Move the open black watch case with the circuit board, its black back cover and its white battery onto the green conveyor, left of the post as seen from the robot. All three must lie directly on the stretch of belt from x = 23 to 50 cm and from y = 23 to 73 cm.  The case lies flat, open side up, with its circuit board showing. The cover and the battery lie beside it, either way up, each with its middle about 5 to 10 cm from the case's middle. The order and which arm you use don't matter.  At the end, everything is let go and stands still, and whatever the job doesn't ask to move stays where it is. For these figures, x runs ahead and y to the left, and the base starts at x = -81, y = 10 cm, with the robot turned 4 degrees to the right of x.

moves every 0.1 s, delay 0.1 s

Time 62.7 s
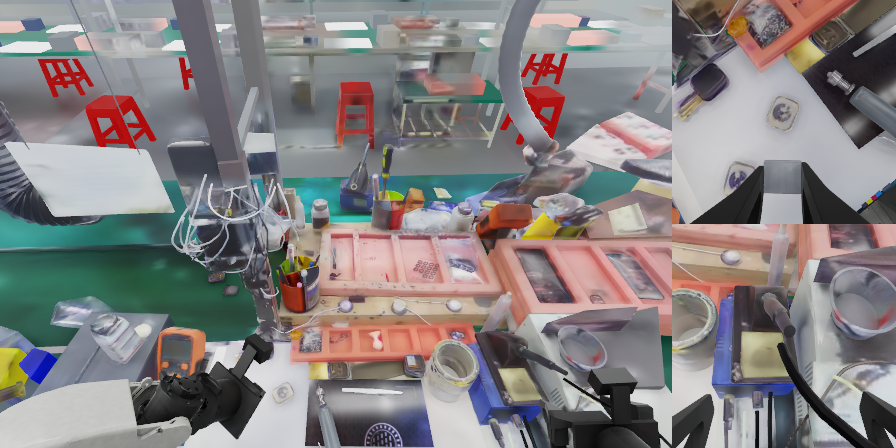C542 R595643300510561578599486499089e629619157 L463661312530584545581502442023e360576234 E500542

L464493497500490499490
L470495499500492500490
L471495501501492500490
L470494502501491499504
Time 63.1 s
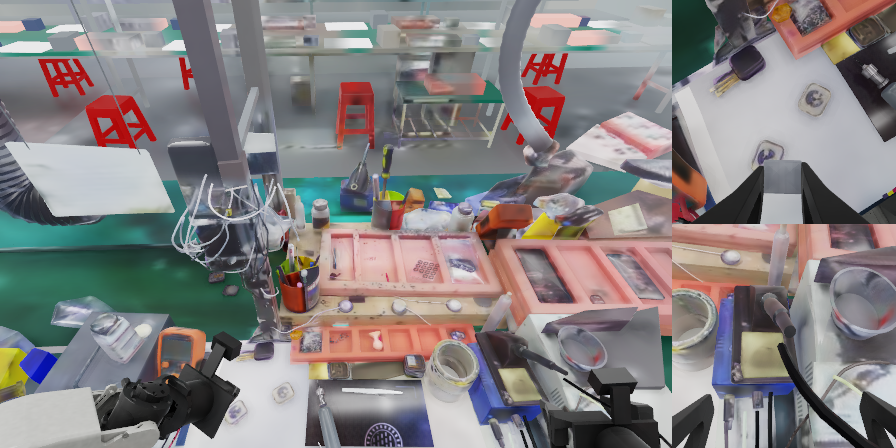C542 R595643300510561578599486499089e629619157 L451659312526583549587502451023e357569227 E500542

L464493502501490499500
L470495501500493501490
L474496508500493500490
L473495515501491499504
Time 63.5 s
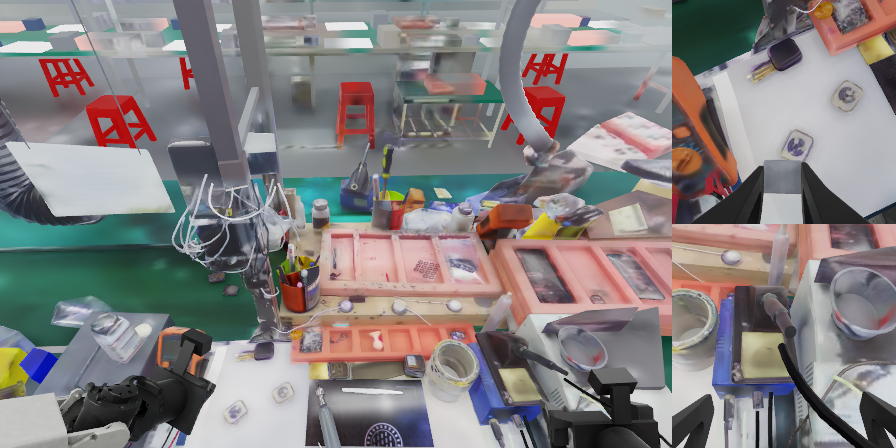C542 R595643300510561578599486499089e629619157 L440657312521583552592501461023e355564221 E500542

L467493520501489499500
L475494514501493500490
L479494520501493501490
L481495527501491500490
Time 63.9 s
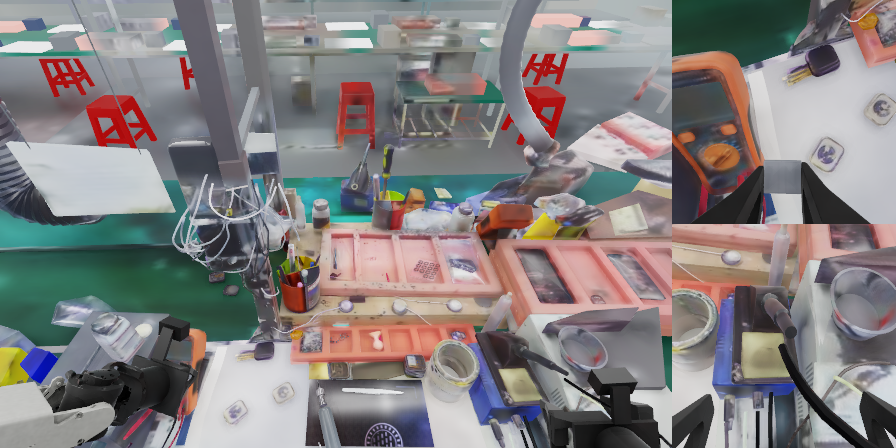C542 R595643300510561578599486499089e629619157 L430656318515583554596501472023e355562220 E500542

L481494533501490499504
L487495525502493500500
L490497524501494499490
L489498530501493499490
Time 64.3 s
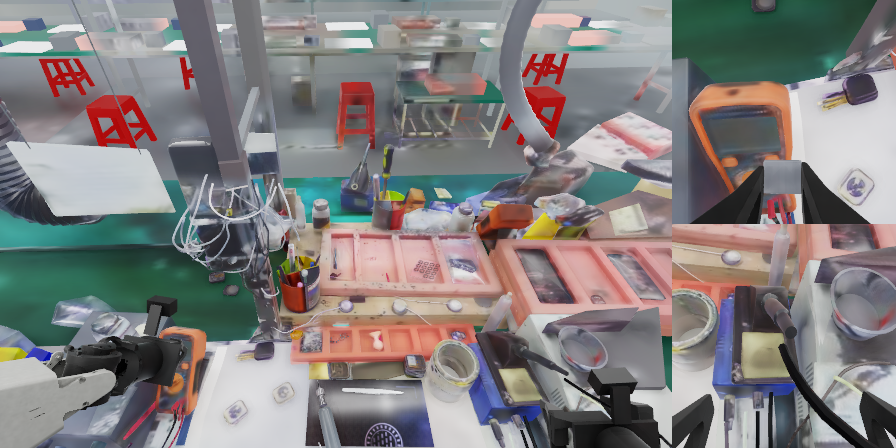C542 R595643300510561578599486499089e629619157 L423655328508582557599501484023e356564223 E500542

L487498537501493499490
L492496528501495500504
L495497527
L495500530500500500490
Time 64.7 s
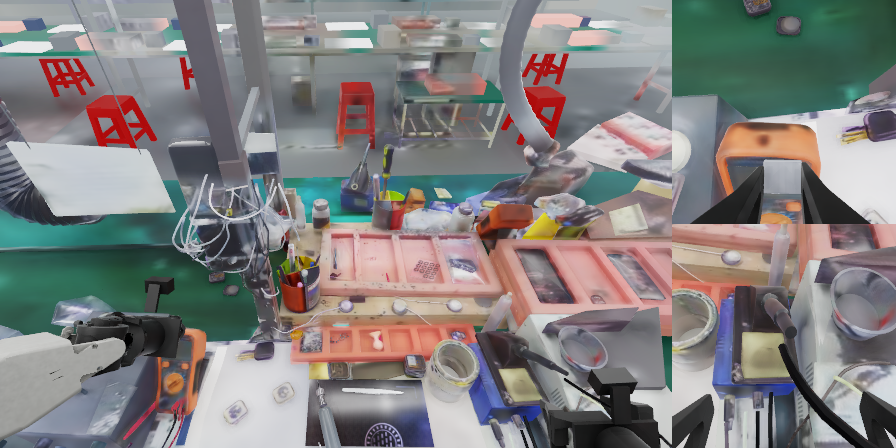C542 R595643300510561578599486499089e629619157 L419654340504581558600501492023e357568229 E500542

L493500538e508518518
L496498527e506515512
L496505527500500499504e507516514
L494519524497501499500
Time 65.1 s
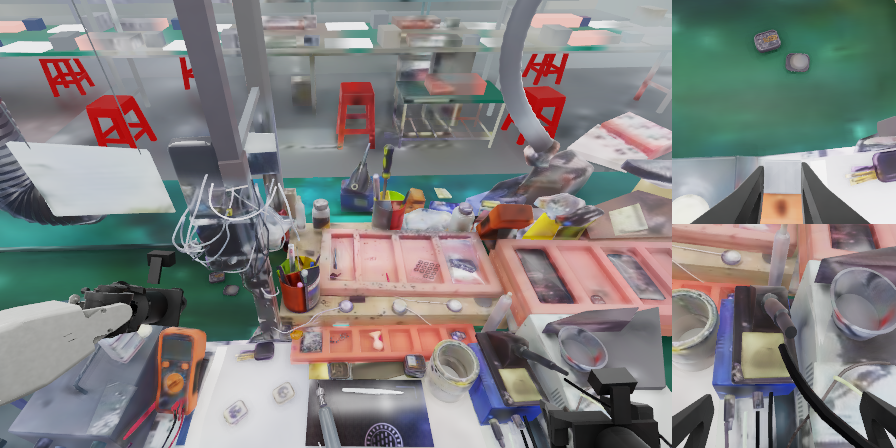C542 R595643300510561578599486499089e629619157 L416651353504579561600501492023e359572234 E500542

L494519530498501500490
L497506525
L496506525500495499490
L494511527499491499504
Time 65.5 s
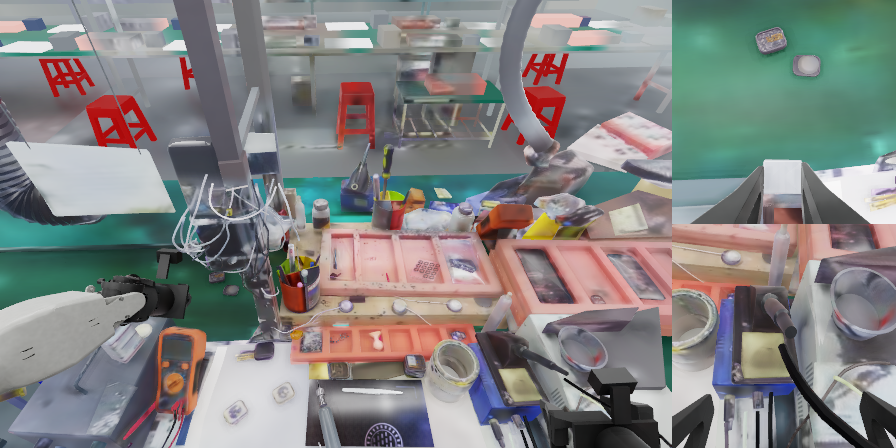C542 R595643300510561578599486499089e629619157 L414659362504581558600501492023e363578241 E500542

L490515527498490500500
L495519525498489499490
L493522525498486498490
L494520522498488499490
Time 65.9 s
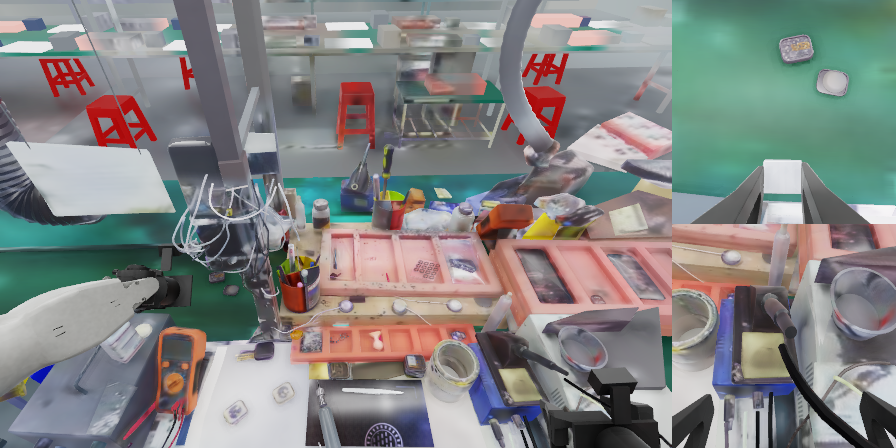C542 R595643300510561578599486499089e629619157 L409665371495583556600501508023e368584248 E500542

L493522520498488499504e519524518
L492524521498486499500e522526519
L492526517498487499490
L498532513497488498490
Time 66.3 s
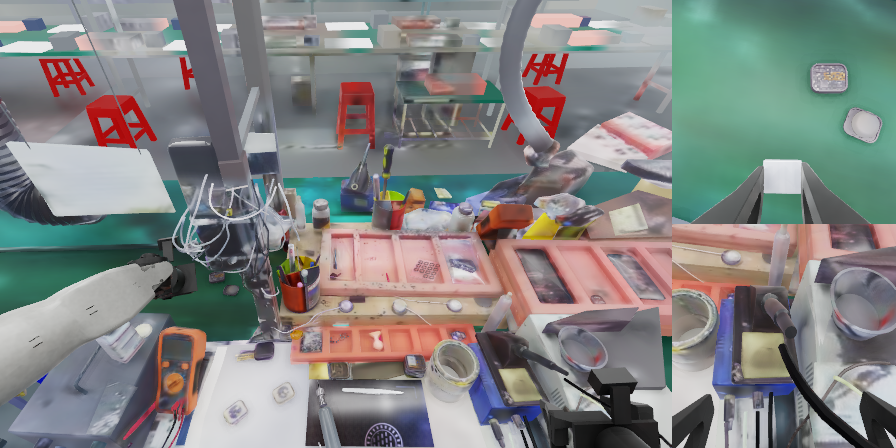C542 R595643300510561578599486499089e629619157 L403671381485583553596500527023e375593256 E500542

L497531517497487498504
L497526517498488499500
L500523517498489499490
L502522515498489499490
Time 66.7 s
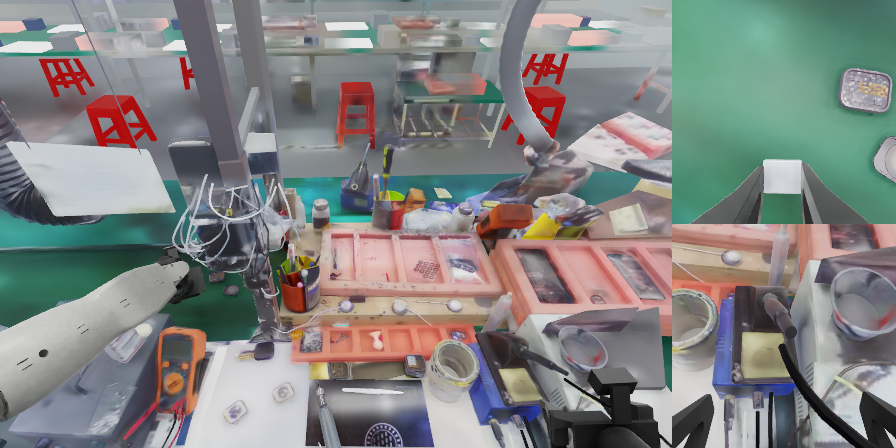C542 R595643300510561578599486499089e629619157 L401684386477586546590501543023e384600263 E500542

L499520514499489499504
L504516512499492499500
L504508508499496499490
L504506505
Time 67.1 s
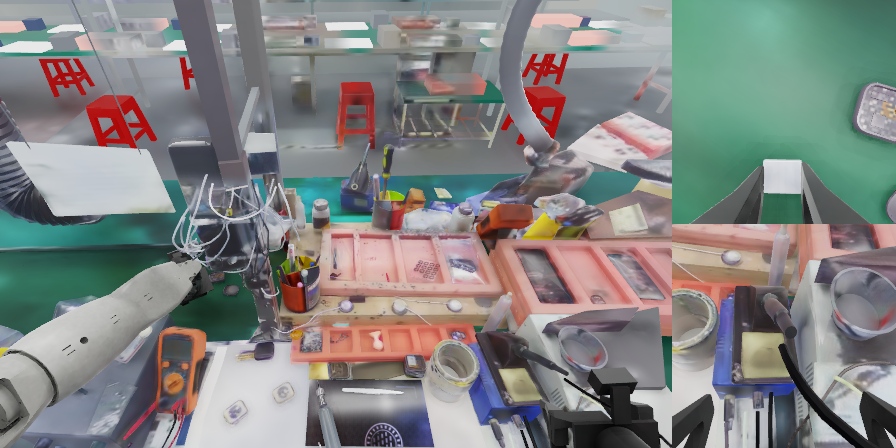C542 R595643300510561578599486499089e629619157 L401692390472587541584502554023e392605269 E500542

L501507503501500499504
L499508501
L499507500500499500490
L501505500
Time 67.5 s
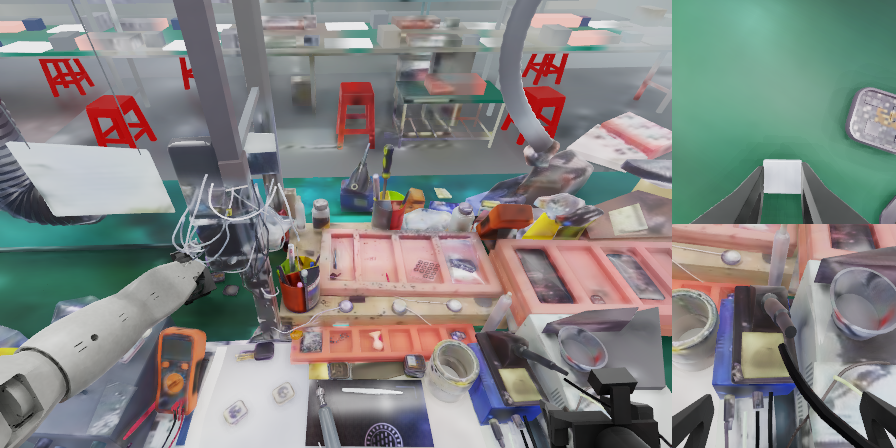C542 R595643300510561578599486499089e629619157 L401693391472587542584501554023e395606271 E500542

L503506500500500500504
L503507500
L502507500500500500490
L501506499
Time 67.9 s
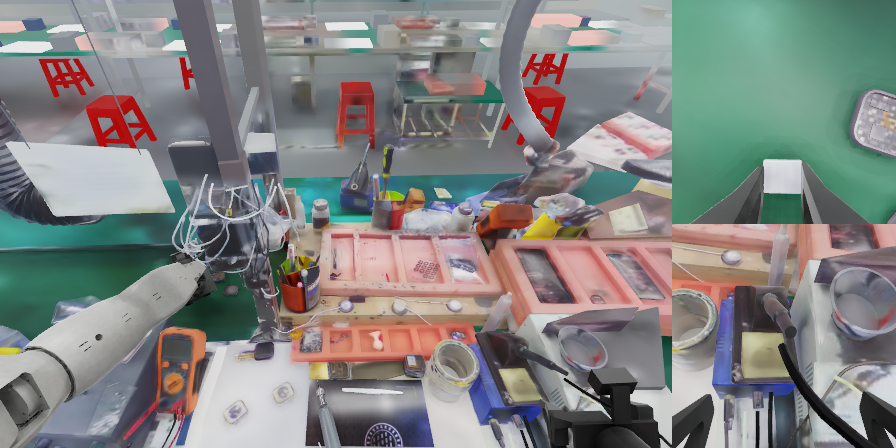C542 R595643300510561578599486499089e629619157 L401695392472587542584501555023e396607271 E500542

L502504500500500500504
L502502500500500500529
L501501500500500500528
L501501499500500499519
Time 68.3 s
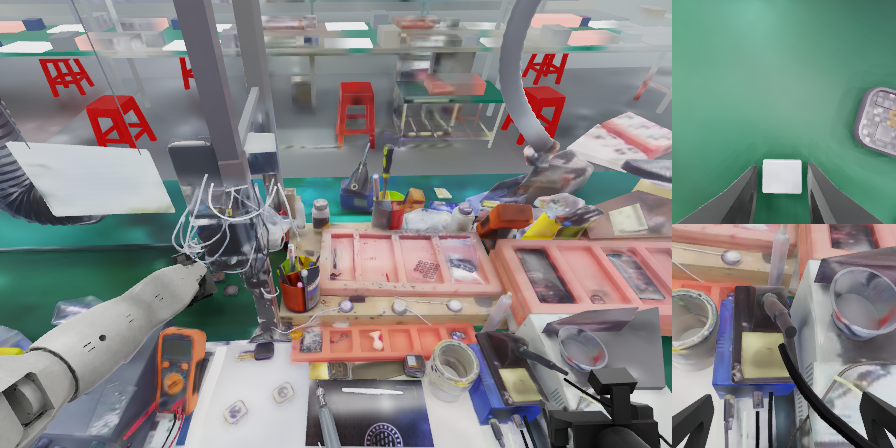C542 R595643300510561578599486499089e629619157 L401696392472586542584501555039e397608271 E500542

hold
hold
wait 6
L501480498500501500500
L501459497500502500500
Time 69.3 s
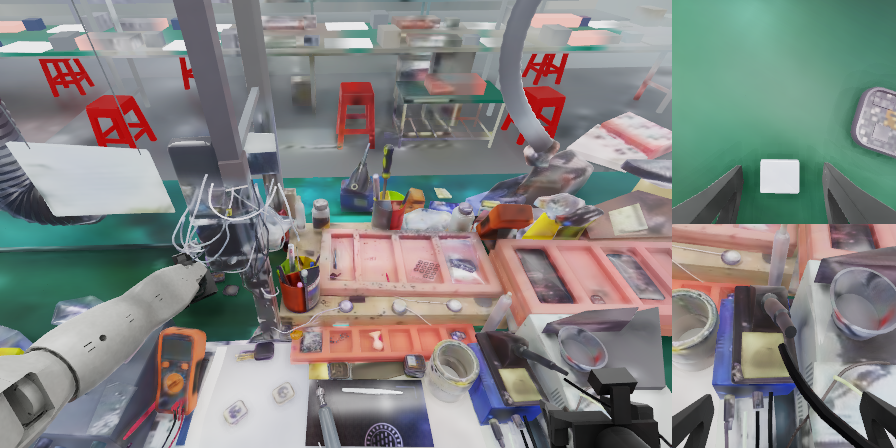C542 R595643300510561578599486499089e629619157 L401696392472587542584501555050e396607271 E500542

L499456498501509501500
L494461501503515501500
L497467501503518502500
L501472498502517502500
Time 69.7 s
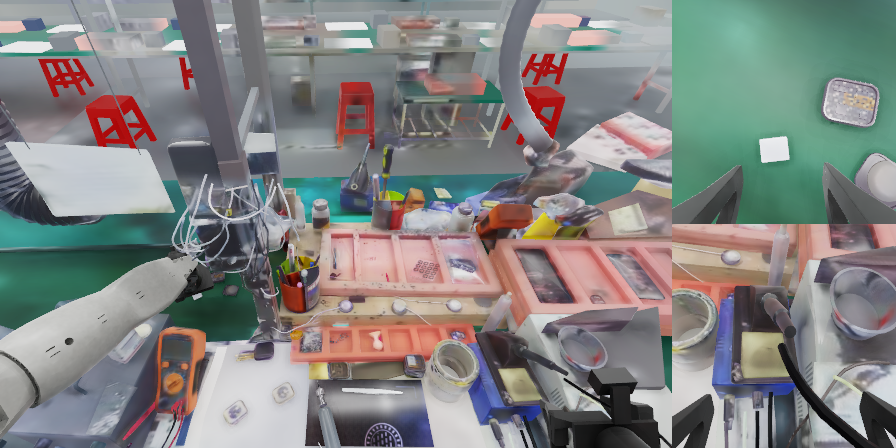C542 R595643300510561578599486499089e629619157 L403684390479586546591499542050e388602267 E500542

L510475499502518502500
L515477500502518501500
L517477502502518501500
L516475504502517501500
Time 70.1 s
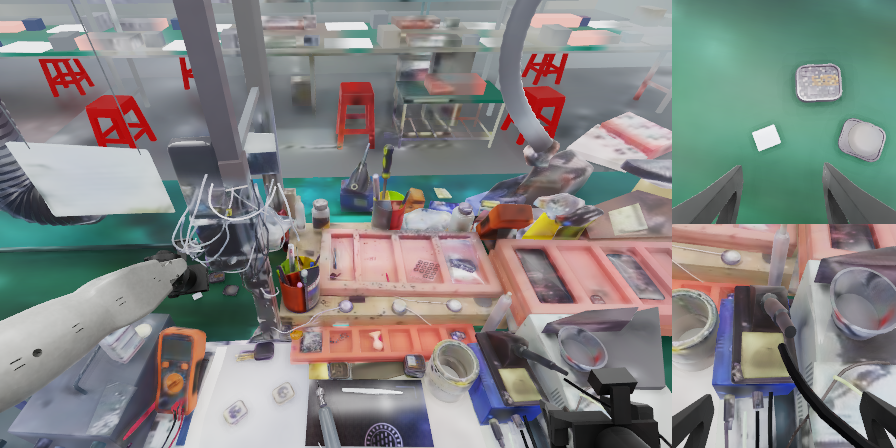C542 R595643300510561578599486499089e629619157 L408679388491586551598500517050e381596263 E500542

L507481505502510501500
L499487505502503501500
L498493503
L499495502
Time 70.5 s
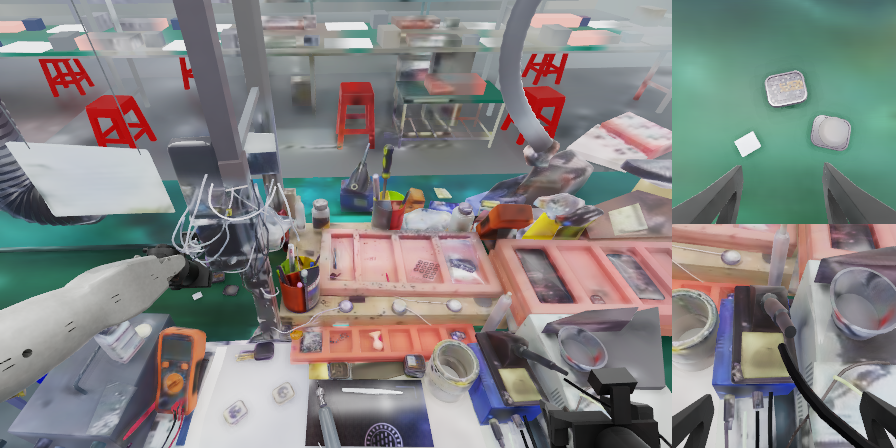C542 R595643300510561578599486499089e629619157 L411674388497585553600500505050e379593263 E500542

L499495502
L499495503
L499496502
L499497501
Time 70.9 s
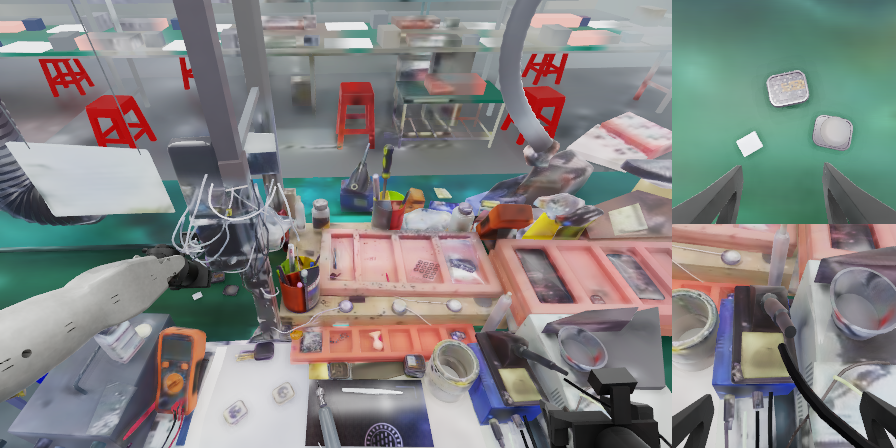C542 R595643300510561578599486499089e629619157 L411674388497585553600500505050e379593263 E500542

L500498501
L500498501
L500498501
L500498501
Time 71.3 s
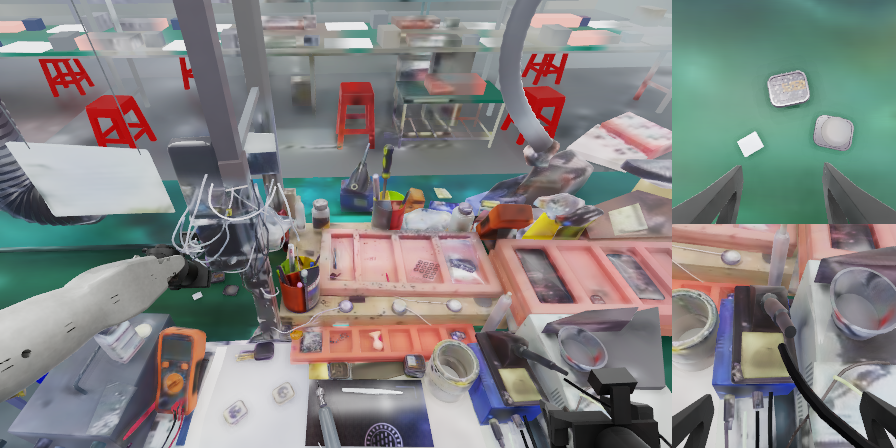C542 R595643300510561578599486499089e629619157 L411674388497585553600500505050e379593263 E500542

hold
hold
hold
hold
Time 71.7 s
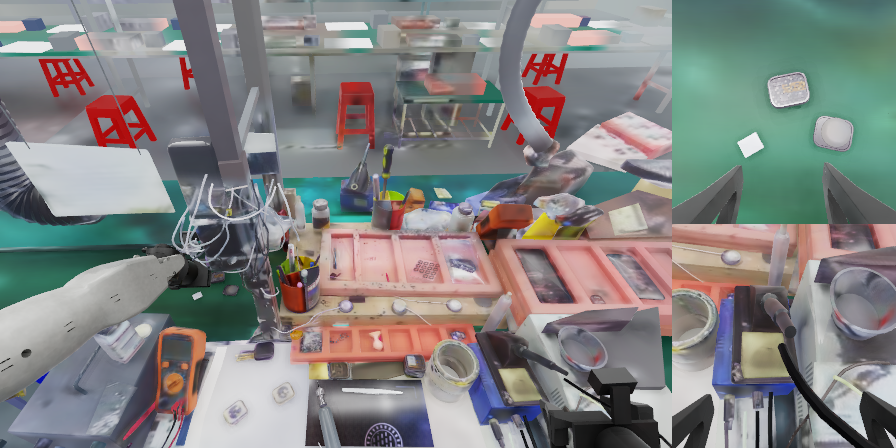C542 R595643300510561578599486499089e629619157 L411673389497585553600501505050e379593263 E500542

done
